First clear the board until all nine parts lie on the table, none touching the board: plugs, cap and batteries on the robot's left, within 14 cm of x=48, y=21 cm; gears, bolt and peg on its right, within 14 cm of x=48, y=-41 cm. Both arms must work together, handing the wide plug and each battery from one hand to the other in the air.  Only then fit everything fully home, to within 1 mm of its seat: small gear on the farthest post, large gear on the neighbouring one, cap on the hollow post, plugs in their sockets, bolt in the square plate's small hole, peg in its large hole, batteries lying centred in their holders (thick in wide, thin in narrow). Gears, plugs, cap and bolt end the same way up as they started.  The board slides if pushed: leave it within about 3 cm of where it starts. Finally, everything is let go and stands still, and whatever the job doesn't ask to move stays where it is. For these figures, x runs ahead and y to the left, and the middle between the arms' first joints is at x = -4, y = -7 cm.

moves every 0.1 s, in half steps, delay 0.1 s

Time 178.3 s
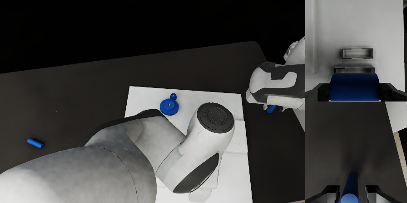C558 R597686359500600498599500490031e575565268 L528680307500600501490501401058e462561237

R499508512 L502510502
R499508512 L502508502
R500508510 L502504502
R501506506
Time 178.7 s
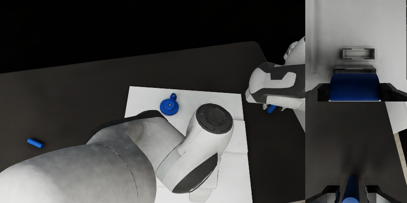C558 R597687359500600500600500490031e575565269 L528681307501600501491501400058e462562238

R501504504
L504496501
L504496501
L502496500
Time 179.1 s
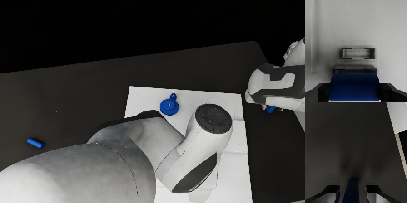C558 R597688360500600500600500490031e575565269 L528682308501600501492501400058e462562238

L502496502
L502496502
hold
hold
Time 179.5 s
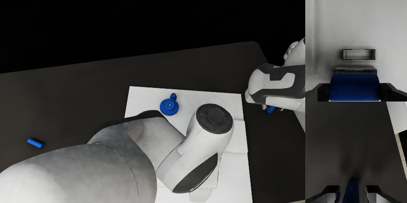C558 R597688360500600500600500490031e575565269 L529682308501600501491501400058e462562238

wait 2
L498504500
L498508502
L498512502
L500516502
L500518500
L500520500
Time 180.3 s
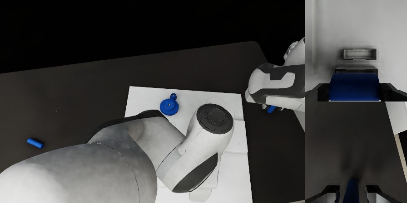C558 R597688360500600501600500490031e575565269 L528682308500600501491501400058e462562238

L502520500
L502520500
L502518500
L502514500
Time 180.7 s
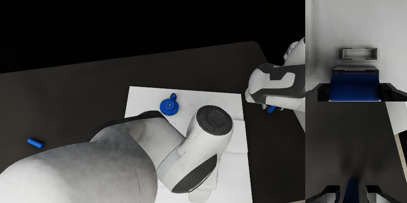C558 R597688360500600501600500490031e575565269 L528684308500600501491501400058e462563239

L502512500
L502510502
L502508502
L502508502
L502508500
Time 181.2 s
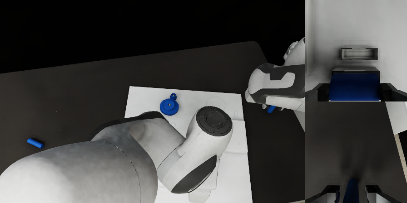C558 R597688360500600501600500490031e575565269 L528684308500600501491501400058e462563240

L502506500
hold
hold
hold
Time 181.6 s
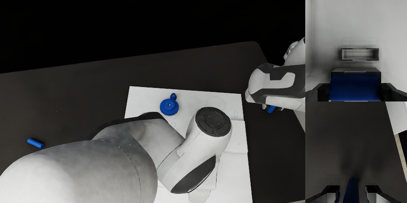C558 R597688360500600501600500490031e575565269 L528685308500600501491501400058e463563240

R500500498500500500468 L500500500500498500516
R500500500500500500468 L500500500500498500516
R500500500500500500482 L500500500500498500515
R500500500500500500485
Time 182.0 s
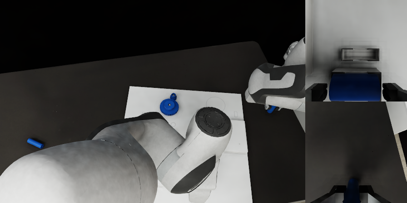C558 R597688360500600500600500490015e575565269 L528685308500600501492501400072e463563240

R498476500500500500485 L498472500
R498452498500500500485 L498446500
R473422484 L462438506500488502500
R449398469 L423436508498478502500
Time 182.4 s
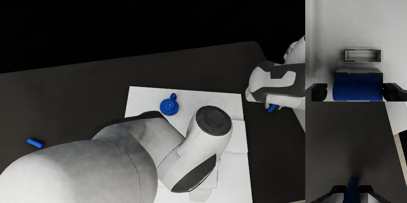C558 R597686361500600500600500491015e575564268 L529684309501600502493502400070e462563240

R404408443 L375448510496466501500
R368430417 L338464512496458501500
R346460396 L318478508496454501500
R339482384 L317484504496454501500
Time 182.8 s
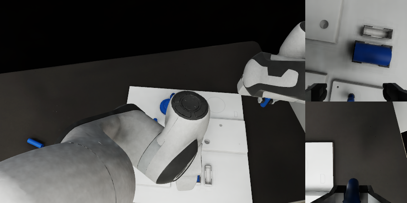C558 R583674357498600500600502491015e572559258 L514678315500600502511502401071e458560234

R343490381501502494490 L322486501496454499500
R349492384503502495490 L330486503498454498500
R352492389508502493490 L334486503498454498500
R355492393509502494490 L335486506499454496500
